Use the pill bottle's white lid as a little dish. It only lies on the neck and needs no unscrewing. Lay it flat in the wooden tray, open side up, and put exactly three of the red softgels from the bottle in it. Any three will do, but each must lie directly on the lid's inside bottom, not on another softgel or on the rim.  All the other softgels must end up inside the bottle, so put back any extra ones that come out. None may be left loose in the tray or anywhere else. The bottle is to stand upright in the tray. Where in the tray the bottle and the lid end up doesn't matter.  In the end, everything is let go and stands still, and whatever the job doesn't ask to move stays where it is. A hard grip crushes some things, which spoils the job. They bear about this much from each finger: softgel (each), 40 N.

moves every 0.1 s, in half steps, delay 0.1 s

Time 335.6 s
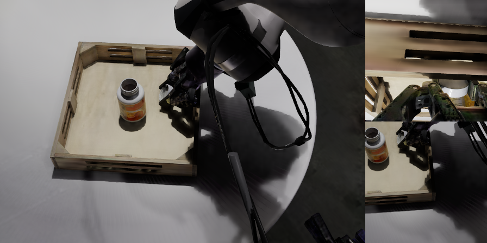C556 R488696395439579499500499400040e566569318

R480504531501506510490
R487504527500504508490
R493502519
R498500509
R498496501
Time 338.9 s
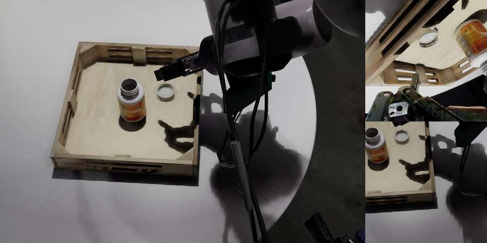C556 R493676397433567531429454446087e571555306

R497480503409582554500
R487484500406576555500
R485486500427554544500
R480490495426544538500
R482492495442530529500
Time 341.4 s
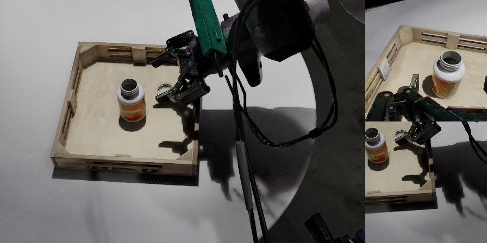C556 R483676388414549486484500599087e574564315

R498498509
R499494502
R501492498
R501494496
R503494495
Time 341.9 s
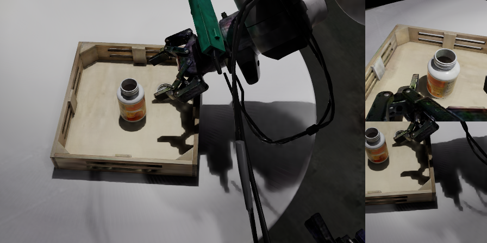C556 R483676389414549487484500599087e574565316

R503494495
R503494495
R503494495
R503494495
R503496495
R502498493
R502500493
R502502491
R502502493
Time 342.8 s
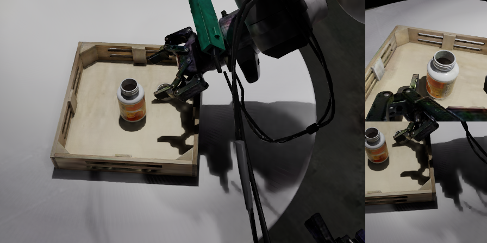C556 R483675389414549487484500599087e574565316

R503500495
hold
hold
hold
hold
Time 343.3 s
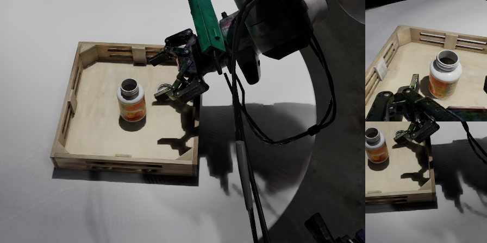C556 R483676388414549486484500599087e573565315

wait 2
R496508501
R490516501
R477530498
R464546498
R448560499
R434572503
R429566508
R430556516502504506500
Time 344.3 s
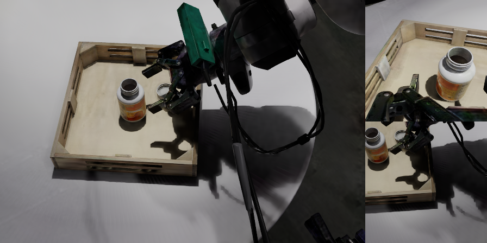C556 R477684383416552484483502598087e571567317

R440540524504504507500
R450530527504504507500
R462520528505504509500
R471514529505506509500
R477512528505506509500
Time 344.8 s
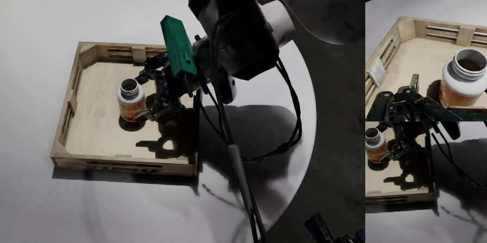C556 R472687383416552484483503598087e568571319

R479512527504504507500
R478512525504504507500
R478512525504504507500
R479512521504504507500
R485512513504502505500
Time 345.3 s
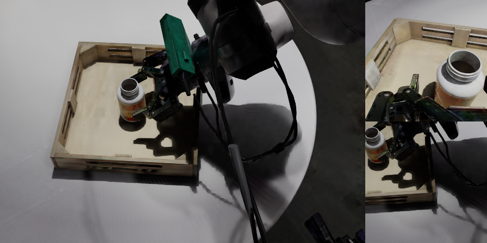C556 R470687385415550486484501599087e567572320

R492508507
R497502503
R501496502
R502492499
R503492497
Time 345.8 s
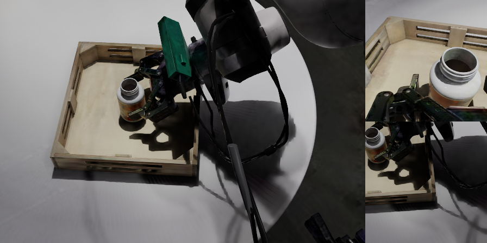C556 R469689387414549487485500599087e567575322

R503494495
R505496494
R505496494
R505496496
R505496496
R505496496
R505496494499500498460
R505496494499500498460
R505498494498500499460
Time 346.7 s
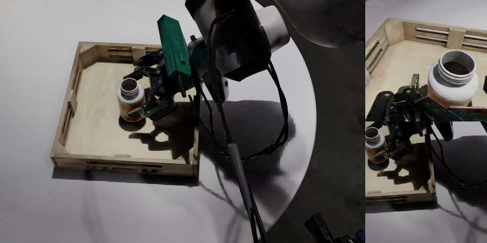C556 R469688387414549487485499599070e567575321

R504500493498500499460
R505502494498500499460
R503502497498500499460
R504492499498500501460
R504484499
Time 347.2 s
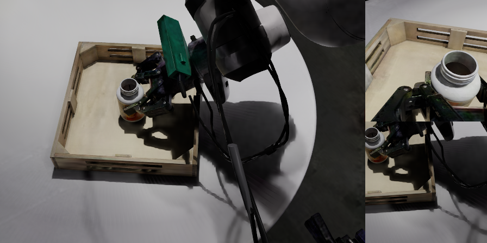C556 R469688386414549487485500599057e567573321

R502470499503496495490
R501456498507494490490
R499454496520482475490
R499458490529472462490
R494474485541458446490
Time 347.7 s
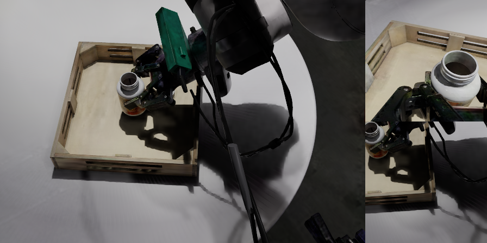C556 R470683387418556486479493597057e565569317

R491486484546448437490
R489496484549436432490
R489502491547430432490
R487504500542422436490
R488508503534414438490
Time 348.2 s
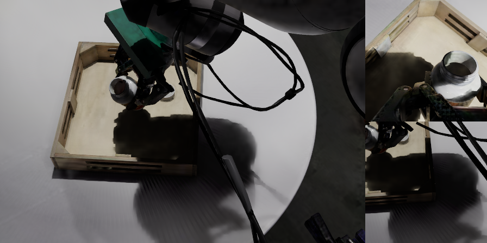C556 R469680381460590481432485572057e552563307

R492510507525406443490
R493514512520402446490
R489522518514392454490
R487528520508382462490
R483532522502374477490
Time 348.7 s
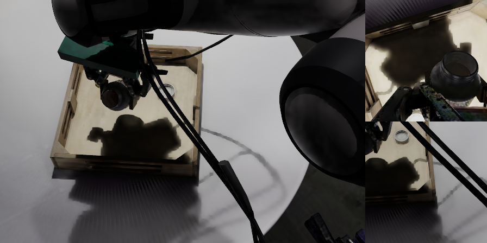C556 R468677376500598479401503513057e541567305

R481532522496370487490
R481532520495366506490
R479528514495366520490
R482528509498370536490
R483526507502374549490
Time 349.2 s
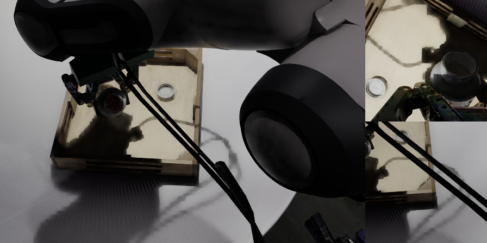C556 R464680376508598481419495441057e538572307

R492526502509380560490
R502522493515386566490
R503514482525394570490
R501510475528402575490
R502512472530418568490
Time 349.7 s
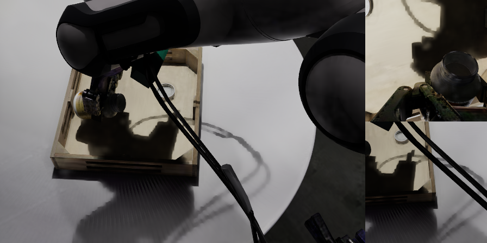C556 R460685377471595487491484402057e553568312

R502518477530430560490
R499526484525450543490
R491534490518466532490
R480538497511480522490
R475542501504490515490
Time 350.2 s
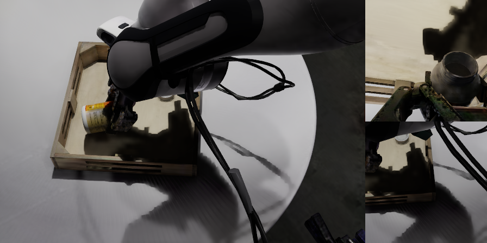C556 R463690373455589490520499402057e565567316

R474536505501494510490
R476530509500496508490
R479520512500496508490
R479516514500498508490
R480512516500498508490
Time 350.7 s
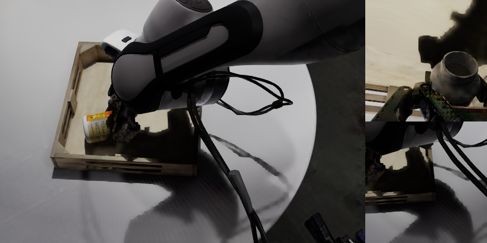C556 R462694372454588489521499402057e565570318

R480510516500498506490
R480508516502498506490
R480508516502498506490
R480508516502498501531
R482508516503498495531
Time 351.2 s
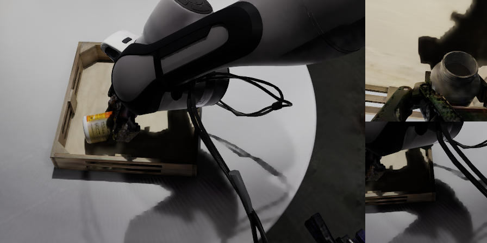C556 R462694372454588489521499402060e563570318

R484510517507496481531
R490512515509498466523
R497510511510500449511
R505500511513500438500
R510488512518502432500
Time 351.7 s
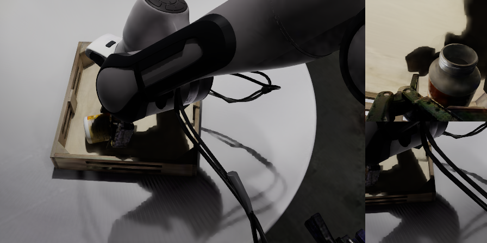C556 R460698372474596492523498403087e552571313

R515482516519502430500
R520482519521504429500
R521488523521504429500
R520492527520504434500
R517500530518504441500
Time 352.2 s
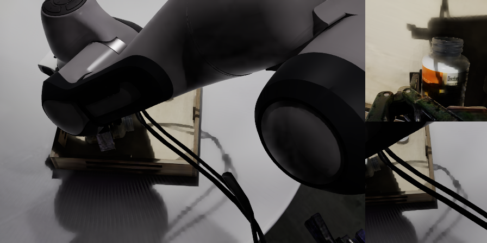C556 R462695371512599500524497403087e536572305

R512508534516504454500
R508512535515504464500
R508512535512504476500
R510506533510506485500
R511500530509506489500
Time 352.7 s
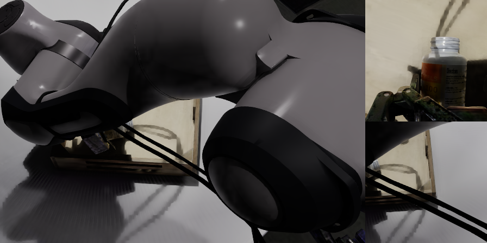C556 R462696371530595504524496403087e528578302

R512496528510504491500
R511494524510504491500
R507498517508504491500
R501502510505502494500
R499504504
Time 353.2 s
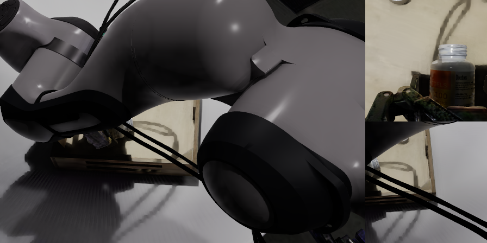C556 R464695375534594507522499402087e527580303

R499504502
hold
hold
hold
hold
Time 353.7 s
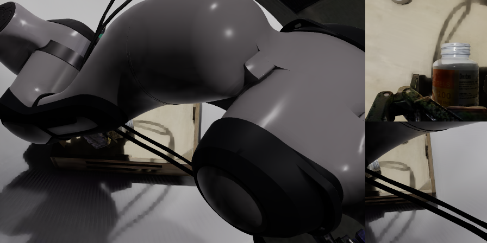C556 R464696375534594508522500402087e526581303

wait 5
R501498498500500500460
R501498498500500500460
R501498498500500500460
R501498498500500500460
R501498498500500500460
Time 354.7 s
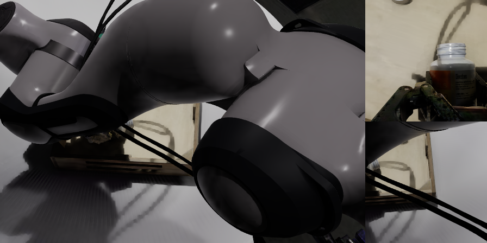C556 R464696375534594508522500402055e526581302

R501498498500500500460
R501490498500500500460
R501484498
R504470499497502505490
R506458500494504508490
R515454500487508518490
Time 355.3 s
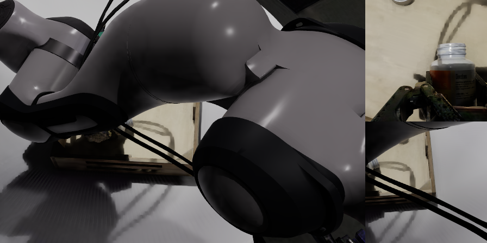C556 R463693376533594508521501402055e528579303

R522454498477512530490
R532464497468516541490
R535472500462518549490
R536480502463524552490
R530486502466530554490
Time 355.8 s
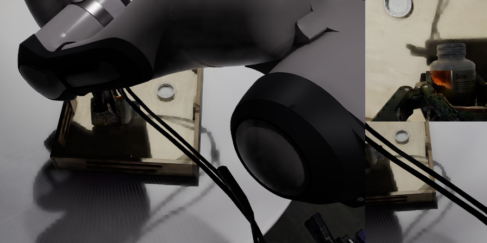C556 R470687379511599487509486401055e538574308

R519490501473538552490
R510492499480544547490
R504492499483550542490
R501490498485554540490
R502488501482558539490
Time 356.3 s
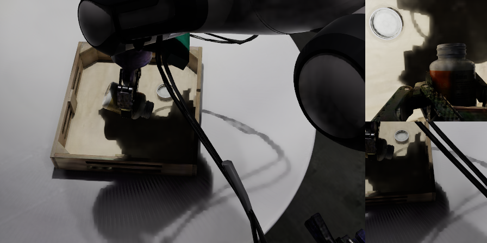C556 R472688382482595476488474404055e550570313

R506486505480560537490
R507486504480554537490
R507486504480548537490
R506486500486536539490
R506488500491524542490
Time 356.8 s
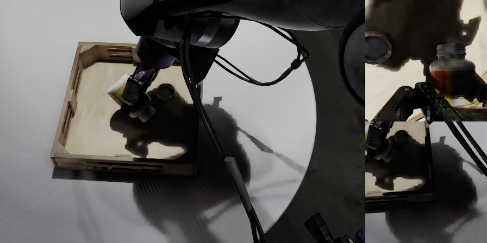C556 R473687383454585474467456416055e560569316

R506490498501514539490
R505492496506506534490
R501496496514498521490
R494498495519494509490
R491498496525488501490
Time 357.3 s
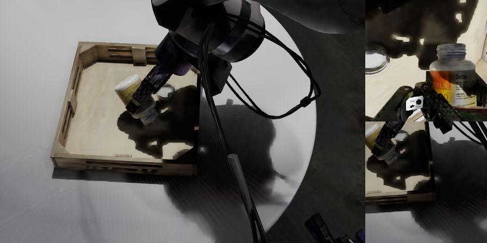C556 R475687382441578477473454415055e567568317

R490496495528484496490
R496494493531478491490
R502492491532474489490
R505492490535470490490
R510494493535468490490
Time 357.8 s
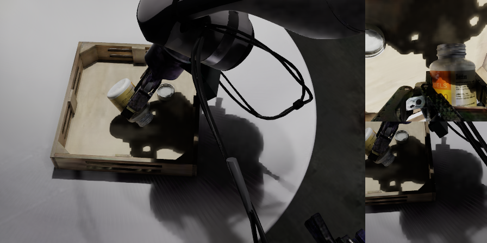C556 R472687380447582480484467407055e565566315

R515496494535466492490
R515496494535466492490
R515496494536464494490
R515496494534464496490
R517496493533462499490
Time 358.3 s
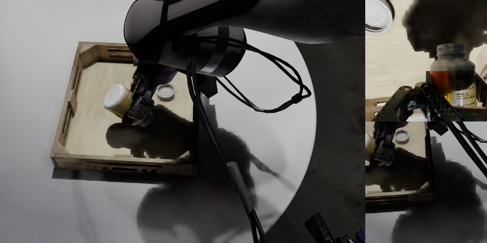C556 R472687378453587485505486401055e563564313

R516494491534462501490
R514492492533460505490
R512490490531460508490
R514488490530462510490
R518488491529462512490
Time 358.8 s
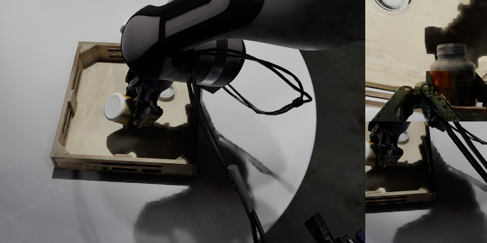C556 R472688376454588489533505406055e565562312

R521488492529464514490
R521490492527464515490
R517490495525468516490
R513492496522472517490
R510494499519478515490
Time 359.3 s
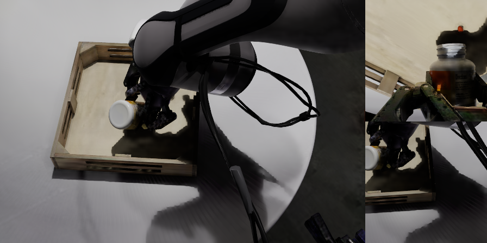C556 R475686373449586490551521417055e571562312

R505496503514484513490
R502500506509492510490
R498502509507496508490
R495502510506500507490
R495500510506500507490
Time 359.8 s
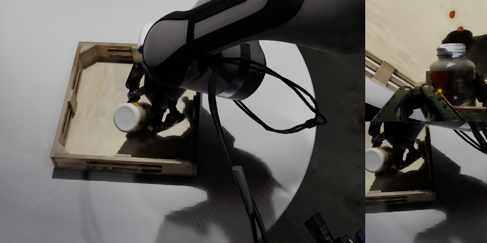C556 R476686373448585490555525420055e574562313

R496500509506500507490
R498500507504500505490
R502502506
R501502504
hold
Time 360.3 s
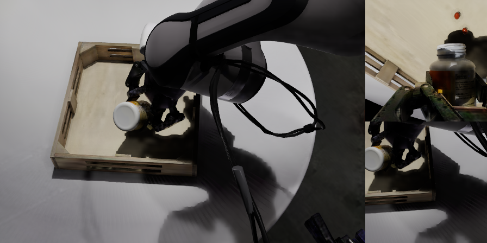C556 R475686374445583492554528421055e575563314

hold
hold
hold
hold
hold
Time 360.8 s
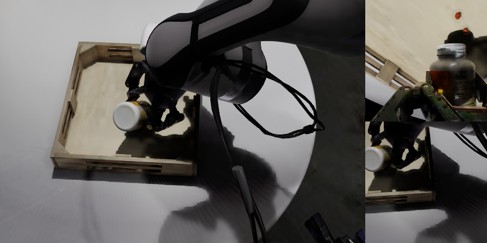C556 R475686374445583492554528420055e575563314

hold
R501500502497504497490
R501500502496506495490
R499500504491514492490
R497500505486520487490
R496500507483528484490
R495494510480532481490
R495488512475536480490
R498482513474538481490
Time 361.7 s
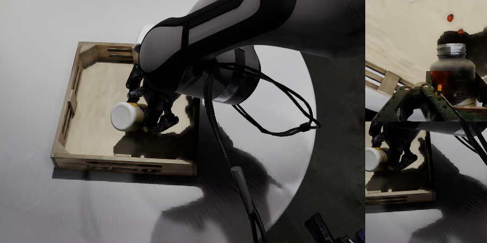C556 R474689375450586491541514410055e570563313

R501480516474540483490
R501480516473542487490
R501482516472542489490
R500484515471542492490
R498482513470542496490
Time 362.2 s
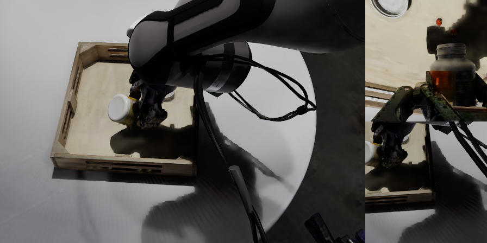C556 R474688377454588490520499402055e566562312

R496482514470542498490
R495482512469542501490
R495484512468540503490
R493486512468538505490
R492486515467536510490
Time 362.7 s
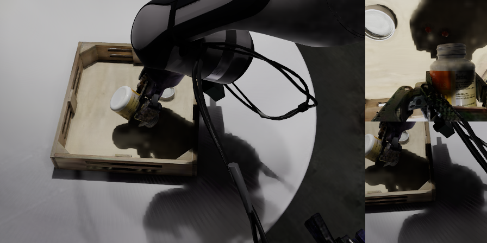C556 R475687379450586486495481402055e566563313

R492488515468534513490
R492490515467532516490
R494492516468530520490
R492490515467528522490
R487488514469524524490
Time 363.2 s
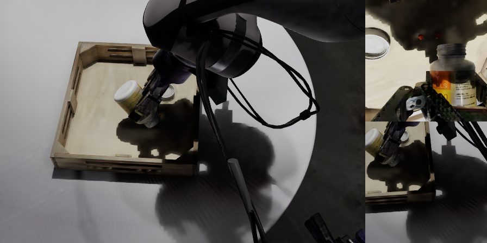C556 R476687380442579482481465408055e568565315

R485486513472520525490
R482486511477516521490
R482486509482512518490
R481486508487508514490
R481484506491506511490
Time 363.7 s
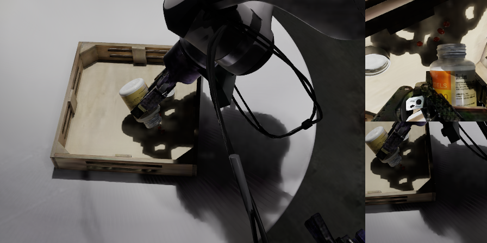C556 R477688381435573480477455414055e572567317

R481482506493504510490
R481482506494504508490
R487486506496502507490
R493494506
hold
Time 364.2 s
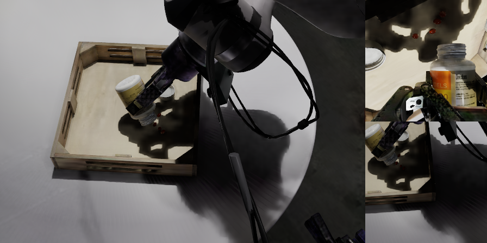C556 R475685382432570479477452415055e572568318

hold
hold
hold
hold
hold
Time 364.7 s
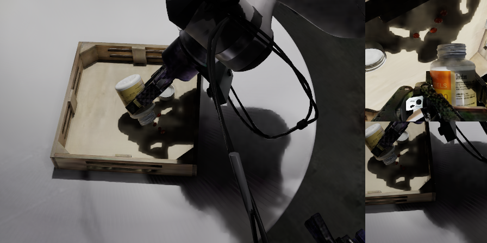C556 R475686382431570478477452416055e573569318

hold
hold
hold
R501498502494504495490
R501498502491506492490
R497498505486506481490
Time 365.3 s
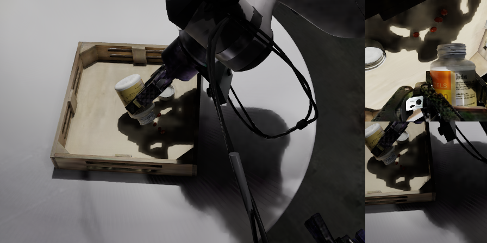C556 R474685382431569478477450416055e571569318

R495500506483506472490
R495504506488498458490
R493504504496492449490
R492502500503482445490
R493500498508474443490
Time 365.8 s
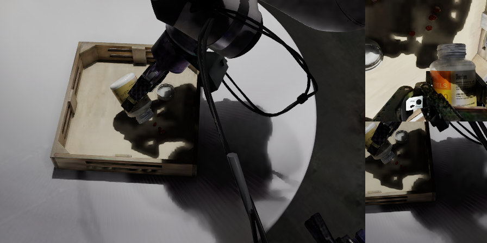C556 R472686382445578471472450418055e564569317

R496498499513472444490
R499498502517470443490
R495502506521472444490
R492506507525472443490
R486510508529474442490
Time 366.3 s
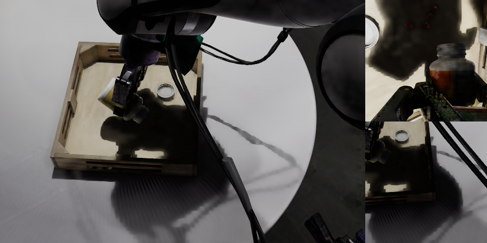C556 R469685378481594471479467408055e549572313

R481514512533474440490
R477514515535474440490
R474514518536474439490
R475514522534478444490
R476514524532480447490
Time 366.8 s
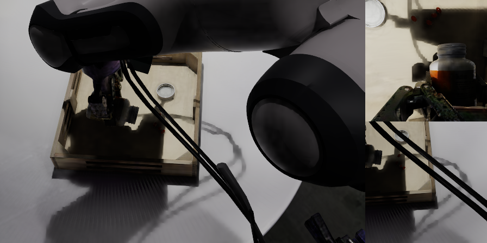C556 R464687375517597485491487401055e534578308

R483520528527486457490
R489524532525490466490
R496526537522496477490
R500526537518500484490
R506516534518502489490
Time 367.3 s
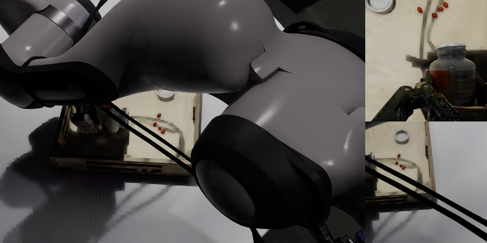C556 R461693375531595492498493400055e526586306

R505510530516502489490
R503500526516502491490
R501496525516502491490
R501494525516502491490
R501492525516502491490
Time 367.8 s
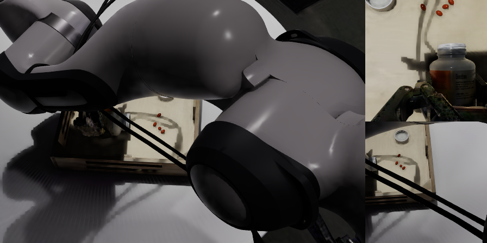C556 R462696376532595492497493400055e525589306

R501492525516502491490
R501490525516502491490
R501490525516502497533
R501492525515502502533
R499494519514502519533
R502496514513504530525
R511494503509504545513
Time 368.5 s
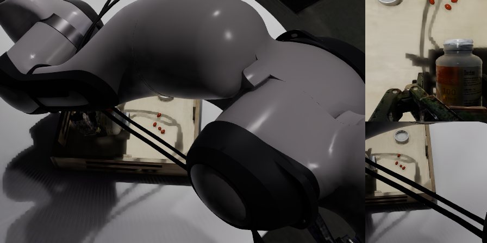C556 R459697381525597498498499400087e527587307

R517486487504504557500
R522480477502502564500
R526476469500500565500
R527476465502500564500
R523478464502500564500
